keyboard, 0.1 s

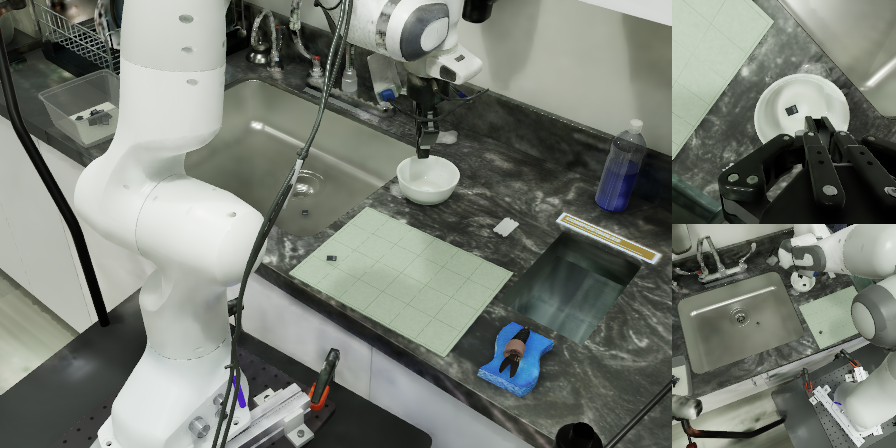R 166 734 1120, 1 100 0, -5 1 100, 12. Camera 830, 1 63 78, 100 -1 0

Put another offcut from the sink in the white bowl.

> f16 x12
